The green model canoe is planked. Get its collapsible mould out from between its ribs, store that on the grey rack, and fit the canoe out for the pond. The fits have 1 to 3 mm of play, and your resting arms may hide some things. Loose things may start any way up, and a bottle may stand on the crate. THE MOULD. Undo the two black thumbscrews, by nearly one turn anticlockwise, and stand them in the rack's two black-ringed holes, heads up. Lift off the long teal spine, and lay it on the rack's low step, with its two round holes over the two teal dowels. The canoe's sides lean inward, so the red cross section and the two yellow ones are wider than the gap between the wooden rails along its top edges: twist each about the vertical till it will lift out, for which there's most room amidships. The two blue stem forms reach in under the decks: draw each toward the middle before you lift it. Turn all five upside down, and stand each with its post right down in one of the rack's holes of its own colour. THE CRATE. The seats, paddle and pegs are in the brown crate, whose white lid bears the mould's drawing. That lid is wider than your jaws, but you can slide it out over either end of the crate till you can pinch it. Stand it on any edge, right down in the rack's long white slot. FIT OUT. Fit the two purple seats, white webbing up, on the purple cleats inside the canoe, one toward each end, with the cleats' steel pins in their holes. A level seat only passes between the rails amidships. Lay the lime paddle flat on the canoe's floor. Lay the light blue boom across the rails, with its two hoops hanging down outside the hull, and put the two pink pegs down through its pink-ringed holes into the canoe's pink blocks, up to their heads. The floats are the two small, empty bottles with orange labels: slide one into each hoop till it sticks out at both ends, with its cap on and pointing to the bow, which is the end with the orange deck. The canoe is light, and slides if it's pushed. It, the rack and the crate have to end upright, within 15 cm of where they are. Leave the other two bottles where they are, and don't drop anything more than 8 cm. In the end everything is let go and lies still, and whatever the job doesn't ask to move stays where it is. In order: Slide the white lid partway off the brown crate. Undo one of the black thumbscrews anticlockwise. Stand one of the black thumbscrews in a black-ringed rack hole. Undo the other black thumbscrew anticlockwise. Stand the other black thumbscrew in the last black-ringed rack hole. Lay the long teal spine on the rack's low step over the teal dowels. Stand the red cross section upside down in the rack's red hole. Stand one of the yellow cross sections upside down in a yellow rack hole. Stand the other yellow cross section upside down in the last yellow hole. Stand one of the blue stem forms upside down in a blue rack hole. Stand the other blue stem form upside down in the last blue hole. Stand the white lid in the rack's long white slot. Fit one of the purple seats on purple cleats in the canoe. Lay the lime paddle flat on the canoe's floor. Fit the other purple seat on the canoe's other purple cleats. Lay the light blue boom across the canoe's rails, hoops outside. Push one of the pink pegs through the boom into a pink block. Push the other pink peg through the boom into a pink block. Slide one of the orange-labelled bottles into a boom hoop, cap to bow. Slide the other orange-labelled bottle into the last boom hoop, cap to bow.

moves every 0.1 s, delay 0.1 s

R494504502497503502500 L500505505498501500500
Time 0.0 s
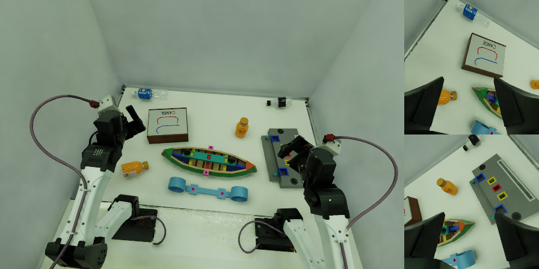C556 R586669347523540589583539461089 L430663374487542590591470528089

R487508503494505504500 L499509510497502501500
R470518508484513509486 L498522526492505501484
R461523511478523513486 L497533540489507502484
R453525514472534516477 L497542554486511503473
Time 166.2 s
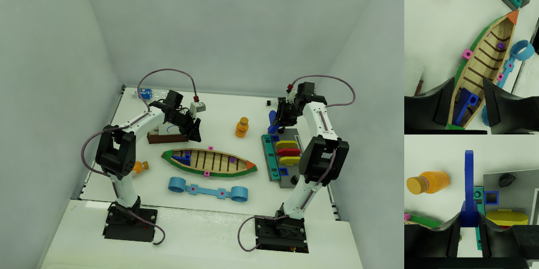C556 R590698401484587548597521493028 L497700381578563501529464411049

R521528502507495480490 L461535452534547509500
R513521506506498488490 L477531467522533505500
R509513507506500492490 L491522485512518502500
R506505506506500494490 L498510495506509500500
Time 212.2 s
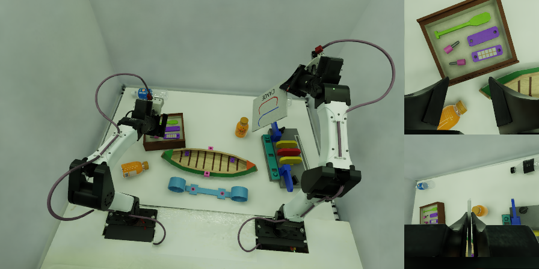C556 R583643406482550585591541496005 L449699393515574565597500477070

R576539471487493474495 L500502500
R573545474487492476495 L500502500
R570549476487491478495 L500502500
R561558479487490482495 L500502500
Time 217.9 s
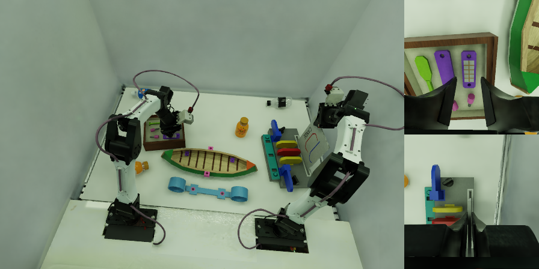C556 R625681392500572570600500501005 L465716400537593502505500400042

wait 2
R499501499 L500504500
R499502499 L500508500
R499503499 L500512500
L500512503501501500500
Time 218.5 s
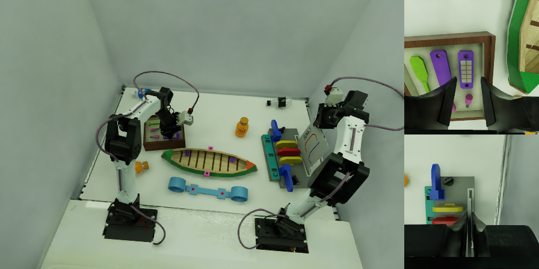C556 R625682391499572569600500501005 L465718398537593500505498400042

R500501501 L501511506
R500501501 L501512507
R500503501 L501513507
R500504501 L501512506
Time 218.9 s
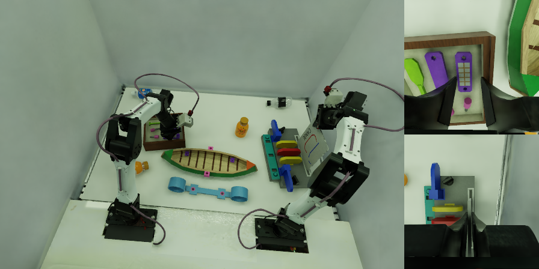C556 R625683391499572569600500501005 L465721398537593499504498400042

R500505501 L501509506
R500504502 L501506505
R500502502 L501504505
L501503505
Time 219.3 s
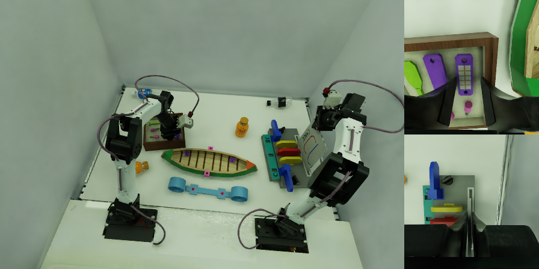C556 R625685391499572569600500501005 L465722398537593500504498400042

L501503505
L501503505
L501503504
L500501504
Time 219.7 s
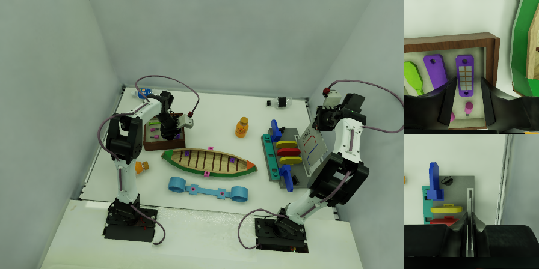C556 R625685391500572569600500501005 L465723399537593500504498400042

L500500502
hold
hold
hold
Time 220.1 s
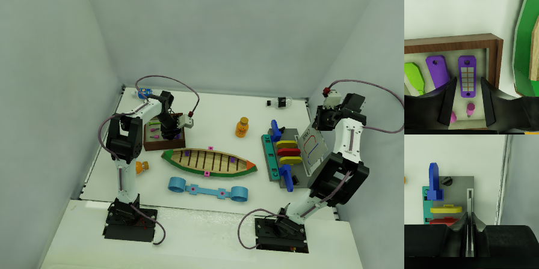C556 R625685392500572570600499501005 L465723399537593501504499400042

hold
R500504499 L499500500500500500460
R500508499 L499500500500500500460
R500511500 L500500500500500500472
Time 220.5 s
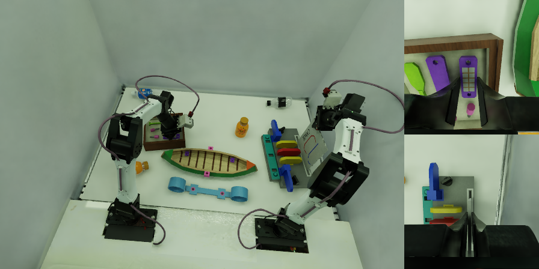C556 R625686391500572570600499501005 L465723399537593501504499400027

R500512501 L500500500500499500473
R501507502 L500500500500499500473
R501503502 L499500500500499500473
R501499502
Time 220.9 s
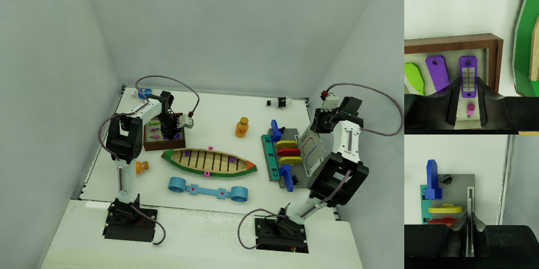C556 R625689391499572569600500501005 L465723399537593501504499400027

R501499502
R500499501500500500514
R500499501500500500514
R500500501500500500513
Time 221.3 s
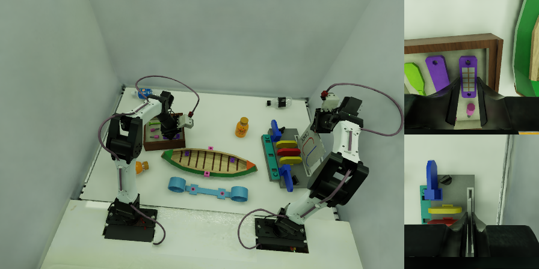C556 R625689391500572570600499501011 L465723399537593501504499400027

hold
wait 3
R500494498 L500494500
R500487497 L500488500
R500474495 L500479499
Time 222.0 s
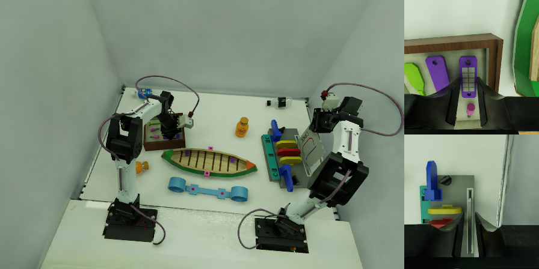C556 R625688391500572570600499501018 L465723399537593501504499400027

R499463493 L500471499
R499466492 L500457492
R498476490 L500445486
R498491489496500502500 L508441473502497499490
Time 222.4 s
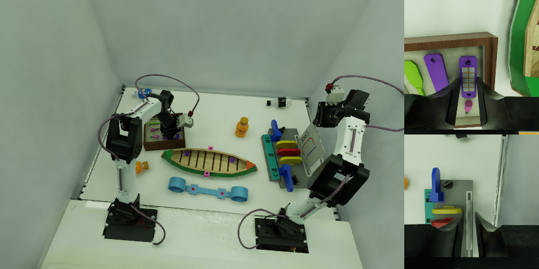C556 R625678392501569572600498501018 L465721398537593499504497400027

R499498490496500502500 L517442463503495499490
R500501493497500502500 L541456456502489499490
R501501495 L558474451500483500490
R502500496 L568489452498477501490
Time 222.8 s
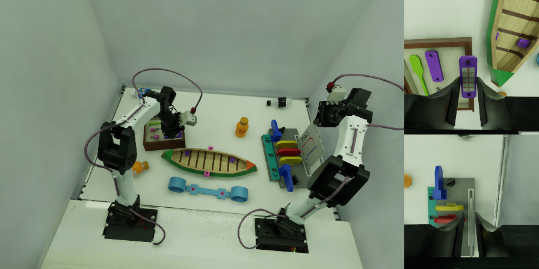C556 R625677390500571571600499502018 L472706387539592503508500400027

R502499496 L572493459499472501490
R502499497 L571491465501468500490
L570487469504466499490
L553495480504470498490
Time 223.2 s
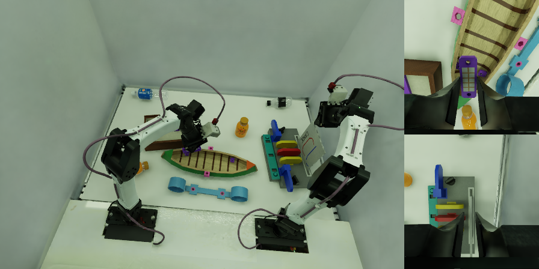C556 R625676389499571570600500501018 L494707370535594505525496403027

R500503500 L537503492505475498490
R501502501 L519515506505482498490
R501502501 L508526511504487500490
R501502501 L504529511503492500490
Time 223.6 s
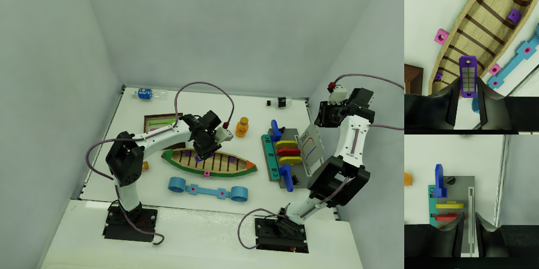C556 R625676389499571570600500502018 L505710363533593513544497410027

R501502501 L505524511504495500490
R501502501 L507518512505497498490
R501502501 L507514512505498498490
R500502501 L505514512505497498490
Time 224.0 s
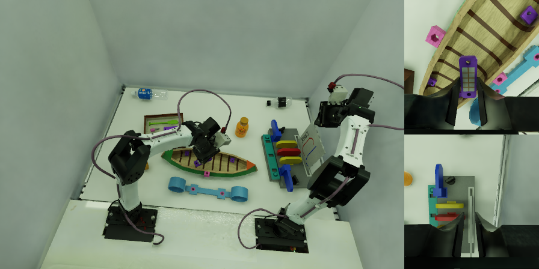C556 R625676389499571570600500502018 L504718363532594513546497411027

R501502501 L504514511505495499490
R501502501 L498510512504482499490
R500502501 L493504514504468500490
L489500515504457500490
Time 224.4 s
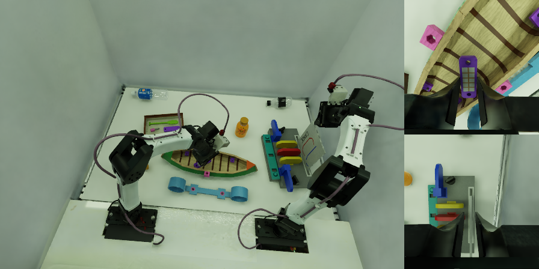C556 R625676389499572570600500502018 L504723363531594515552497415027

L487496516504451500490
L485493516505449499490
L484491515505447499490
L481490515505451499490
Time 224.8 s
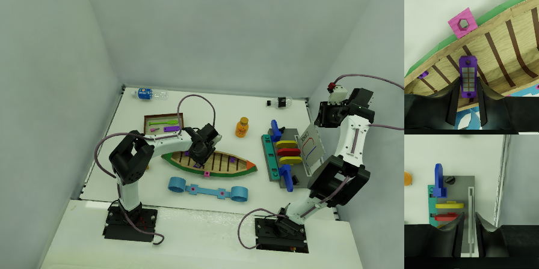C556 R625677389499572570600500502018 L500726364519595526585498447027

L479488514505455500490
L477488512505468500490
L474488512505479501490
L475488512505488501490
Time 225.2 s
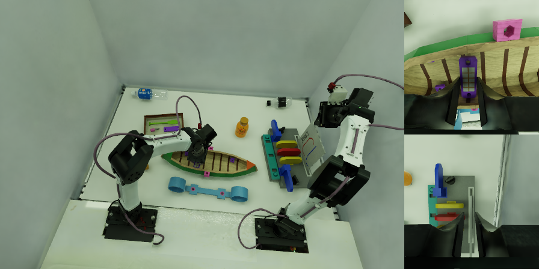C556 R625677389499572570600500502018 L496726365510595531597497476027

L478487512505493502490
L485488511505495502490
L490489509505497502490
L492490508505498502490
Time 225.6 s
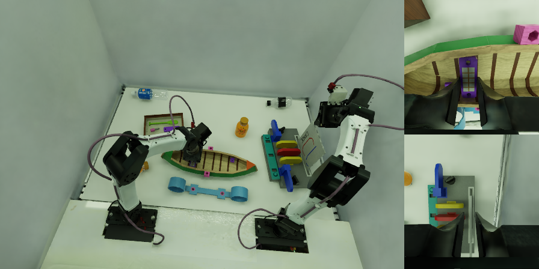C556 R625677389499572570600500502018 L491725367508594532598497482027

L493490508505498502490
L494489509505498502490
L494488509505498501490
L495489508505498501490
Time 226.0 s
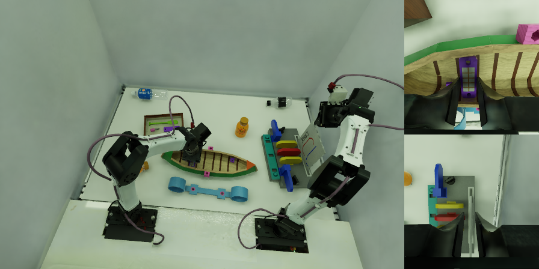C556 R625677389499572570600500502018 L490725367507594533598498483027

L496491507504498501490
L499495504
L500499502
L502500501
